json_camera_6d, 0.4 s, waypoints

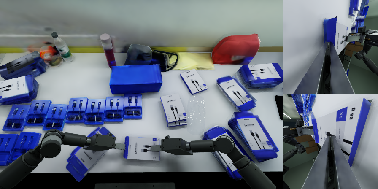R 58 255 728, -84 22 50, 54 42 73, 0. L -93 249 733, 81 30 50, 58 -36 -73, 0. Camera 800, 0 -47 -89
{"right": {"position": [0.058, 0.255, 0.728], "rotation": [0.051, -0.882, 0.468, 0.540, 0.418, 0.730], "gripper": 0.000}, "left": {"position": [-0.093, 0.249, 0.733], "rotation": [0.037, -0.883, 0.469, 0.580, -0.363, -0.729], "gripper": 0.000}}

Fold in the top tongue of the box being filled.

{"right": {"position": [0.058, 0.255, 0.728], "rotation": [0.054, -0.880, 0.471, 0.547, 0.421, 0.724], "gripper": 0.000}, "left": {"position": [-0.091, 0.246, 0.734], "rotation": [0.046, -0.886, 0.462, 0.602, -0.344, -0.721], "gripper": 0.000}}
